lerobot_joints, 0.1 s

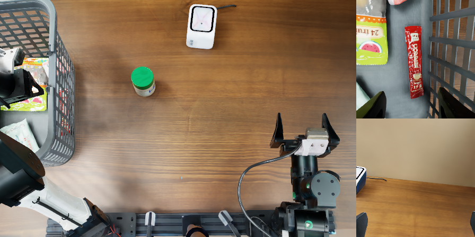R joints -4 0 0 0 0 -9, 244 -272 200, 100 -8 1, -8 -98 17, 101. L joints 33 111 102 -80 16 26, 337 414 167, 17 -23 -96, 8 -97 24, 46. Camera 30 29 904, 30 0 -95, -2 -100 -1
{"right_j1.pos": -4.4, "right_j2.pos": 0.4, "right_j3.pos": 0.4, "right_j4.pos": 0.2, "right_j5.pos": -0.2, "right_j6.pos": -9.2, "right_grip.pos": 100, "left_j1.pos": 33.3, "left_j2.pos": 110.7, "left_j3.pos": 101.7, "left_j4.pos": -80.1, "left_j5.pos": 15.8, "left_j6.pos": 25.7, "left_grip.pos": 46}

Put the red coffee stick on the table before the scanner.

{"right_j1.pos": -4.4, "right_j2.pos": 0.4, "right_j3.pos": 0.4, "right_j4.pos": 0.2, "right_j5.pos": -0.2, "right_j6.pos": -9.2, "right_grip.pos": 100, "left_j1.pos": 30.8, "left_j2.pos": 112.7, "left_j3.pos": 97.0, "left_j4.pos": -76.6, "left_j5.pos": 16.8, "left_j6.pos": 24.2, "left_grip.pos": 45}
